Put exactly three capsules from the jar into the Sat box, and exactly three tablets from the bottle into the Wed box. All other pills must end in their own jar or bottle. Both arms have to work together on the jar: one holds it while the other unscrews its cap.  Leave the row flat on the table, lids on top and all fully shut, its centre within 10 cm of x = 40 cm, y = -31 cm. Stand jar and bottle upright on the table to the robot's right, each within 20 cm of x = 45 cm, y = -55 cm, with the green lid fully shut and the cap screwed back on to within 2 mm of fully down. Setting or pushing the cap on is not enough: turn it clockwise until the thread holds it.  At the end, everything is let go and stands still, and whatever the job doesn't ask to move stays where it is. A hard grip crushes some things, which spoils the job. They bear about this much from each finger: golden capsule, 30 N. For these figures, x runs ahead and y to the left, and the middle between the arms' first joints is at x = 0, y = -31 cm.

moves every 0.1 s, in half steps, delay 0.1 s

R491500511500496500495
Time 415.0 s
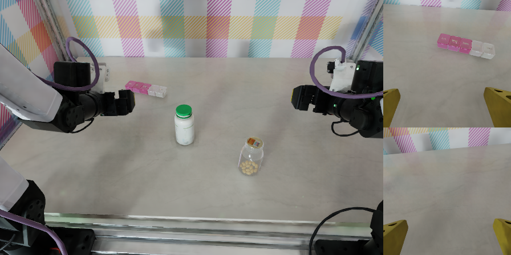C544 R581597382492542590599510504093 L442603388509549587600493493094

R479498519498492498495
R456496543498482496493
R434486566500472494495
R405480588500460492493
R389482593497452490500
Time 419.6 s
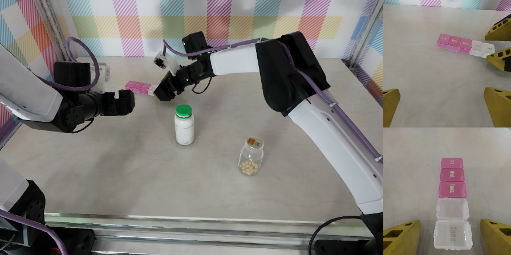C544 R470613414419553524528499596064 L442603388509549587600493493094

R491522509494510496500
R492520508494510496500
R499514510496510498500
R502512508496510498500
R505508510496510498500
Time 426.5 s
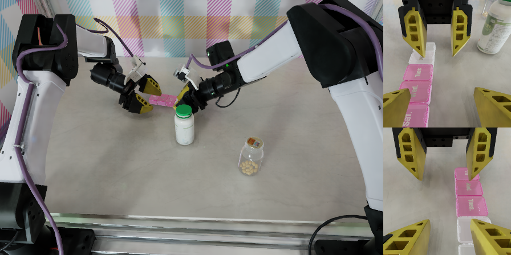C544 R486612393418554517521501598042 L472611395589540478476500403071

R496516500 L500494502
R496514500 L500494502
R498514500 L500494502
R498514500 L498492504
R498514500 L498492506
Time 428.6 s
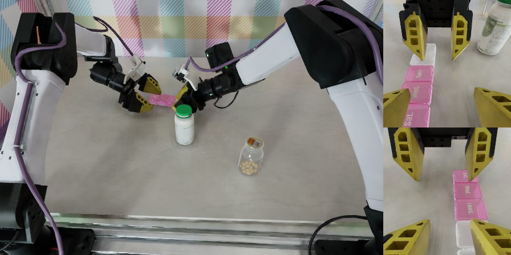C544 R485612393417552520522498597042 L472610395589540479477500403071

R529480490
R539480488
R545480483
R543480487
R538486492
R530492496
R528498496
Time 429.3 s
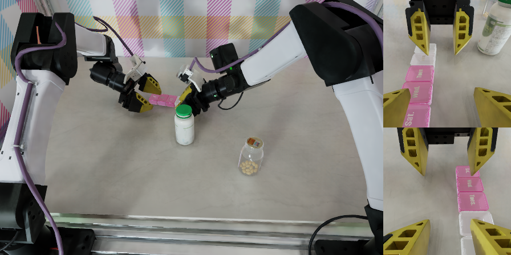C544 R488612391417552519522499598042 L472610395589540479477500403071

R528504496
R528508496
R528510496
R528510496496500494500
R528510496496500494500
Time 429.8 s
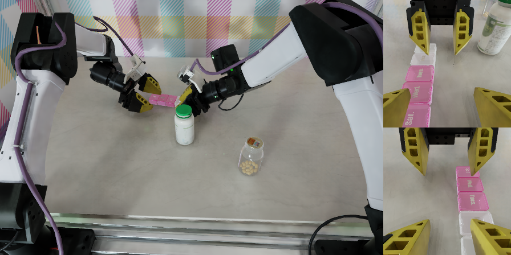C544 R488612391416551519521498598042 L472610395589541479477500403071

R528508496494500494500
R528510496494502494500
R526510496494502494500
R526510496494502494500
R522508497494502494500
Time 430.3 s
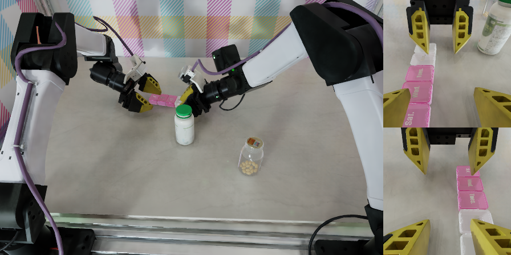C544 R489612391416550518520498598042 L472611395589541479477500403071

R520508497494504494500
R518508497494504492500
R518508497494504492500
R516486499494504492500 L498486500498496502500
R512462503494504492500 L494472500498492502500
R529468514494506492510 L494458500498488504500
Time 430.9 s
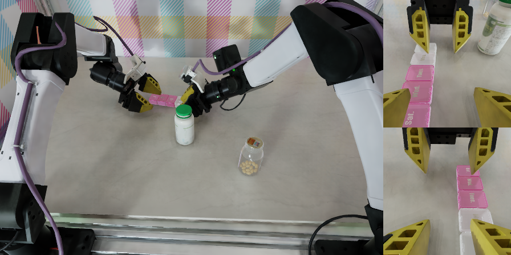C544 R489612391416551518520498598042 L472611395589541479477499403071

R542474528496506494510 L492442500500484504500
R553478541500508498514 L492450504502488502500
R561482550502508498509 L492468506504492502500
R533492544504506498505 L494488504
R502502534504504498500 L496496500
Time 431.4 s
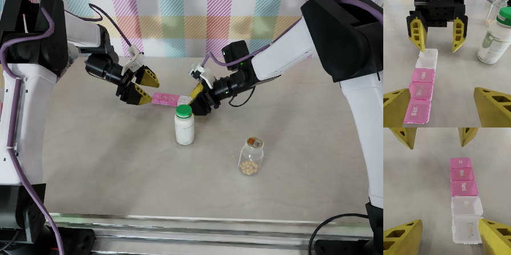C544 R497612394417553518522502597060 L472604396589543484483499401071

R475510524 L496496498
R475508516 L496496496
R470508508 L496494496
R461488510508496504500 L496492498
R500500500500500500500 L500500500500500500500
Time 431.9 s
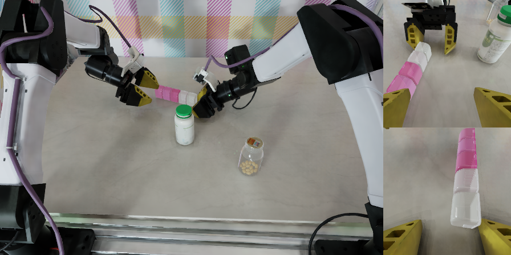C544 R500618397420557518525505597060 L471604395589543484484498401071

R500500500 L500500500
L500504498
R496500496 L500504498
R496488496 L494500500498498500500
R496476496 L486496501500494500500
R494466502506500504500 L480492501500492500500
R494456506512502505500 L478488501500490498500
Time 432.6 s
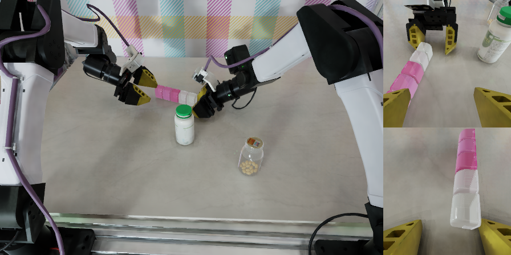C544 R499618397420557518525505597060 L470604395589543486486498401071

R477456513512506505500 L478486503502490498500
R461456520510510505500 L480488503500492498500
R446454529510516503500 L488492503500494498500
R436454534510516503500 L496496502
R440454532510514505500
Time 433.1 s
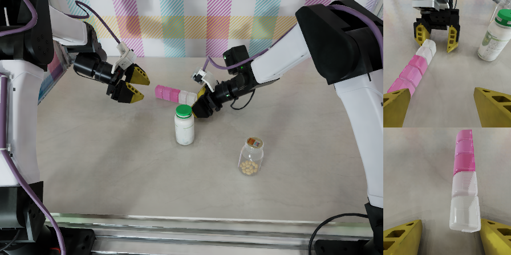C544 R498618397421557521529504596060 L465601396590543492491498400071

R442456534510508507500 L504498500
R450456537513506509500 L504498500
R450456537513502509500 L504498500
R456456529513502509500 L504498500
R455456525513500509500 L504498500
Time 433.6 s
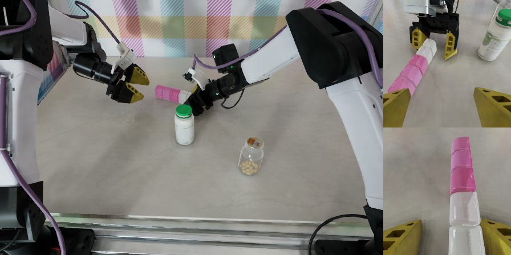C544 R492618400423558525534504594060 L465601396590543492492498400071

R455456521513500509500 L504498500
R451456523513498509500 L504498500
R449456521513498509500 L504498500
R449458521513498509500
R457458519511498509500
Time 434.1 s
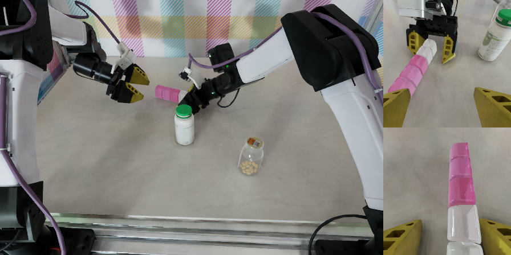C544 R490618401423558526534504594060 L465601396590543492492498400071

R463458516511498509500
R467458514511498509500
R467458514510498507500
R467458514510498507500
R469458514511498509500
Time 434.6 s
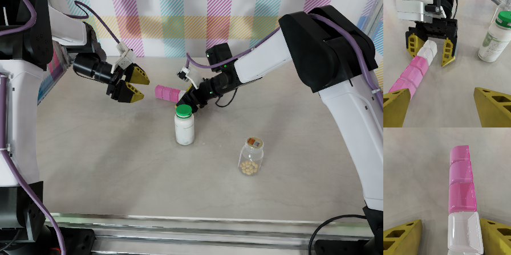C544 R488618402423559526534504594060 L465601396590542492492498400071

R471458514511498509500
R479460515511498509500
R487464517512500507500
R495474512510500505500
R496482508508500504500
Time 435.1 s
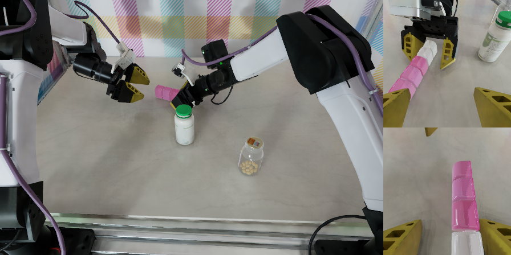C544 R485615403422557526534503594060 L465601396590542492492498400071

R498484506506500504500
R498486504
R500490502
R500492502
R502494500
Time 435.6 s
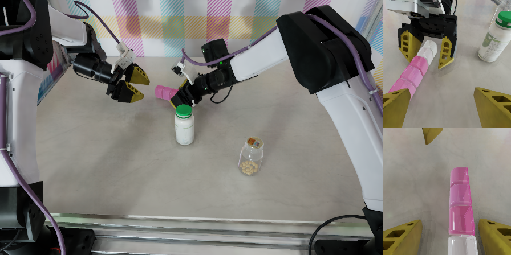C544 R484614404421555528534501594060 L465601396590542492492498400071

R502494498
R502496498
R502496500
R502496498
R502496498
R502496498
R502496498
R502496498
R502496500
R500494500
R500492500
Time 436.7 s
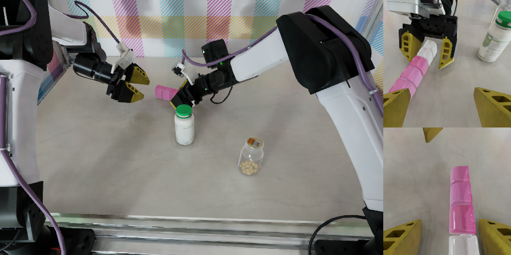C544 R484614403421555528534501594060 L465601396590542492492498400071

R500492500
R498490498
R496486494
R493486490
R491488489
R489488485
R487488481
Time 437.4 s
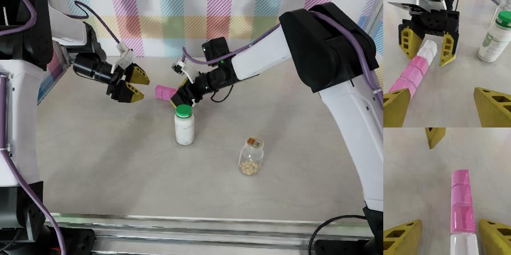C544 R485612403421554528534501594060 L465601396590542492492498400071

R487488481
R487486483
R487488485
R487490485
R487492487
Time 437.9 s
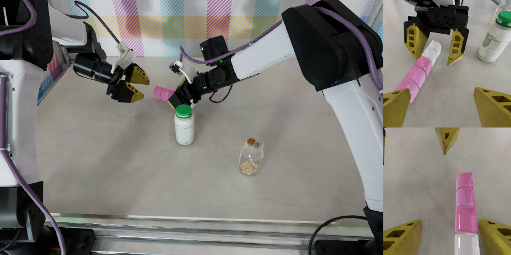C544 R483610399421555527533501594060 L465601396590542492492498400071

R487492487
R487494487
R487494485
R487496487
R490496493
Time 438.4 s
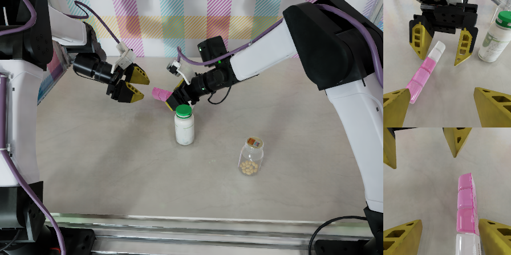C544 R482609396421555527533501594061 L465601396590542492492498400071

R492496498
R494496502
R496496502
R496496502
R496498502
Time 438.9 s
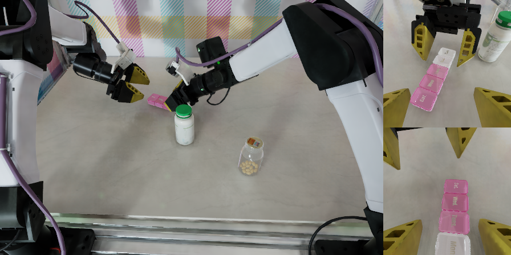C544 R481609395421555527533501594061 L465601396590542492492498400071

R496498500
hold
hold
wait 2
R512502497500508500500
R522504497500518500500
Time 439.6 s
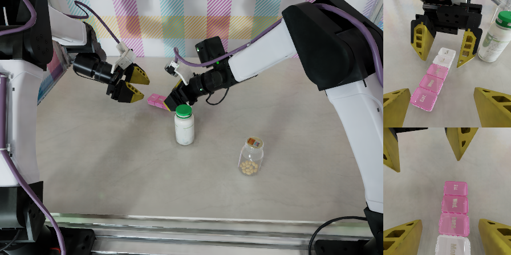C544 R481609395421555528534500594061 L465601396590542492492498400071

R530510494500520500500
R526510500502518502500
R516506505502512502500
R512506505502506502500
R510506505
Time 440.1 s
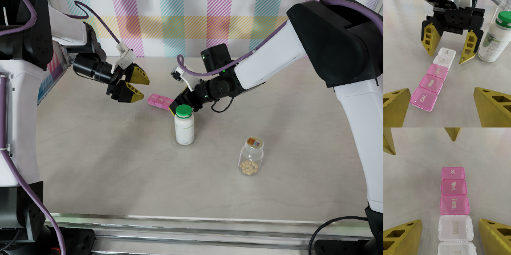C544 R485612393424556534542501591061 L465601396590542492492498400071

R512510503
R514514503
R512516505
R508516506
R506518508
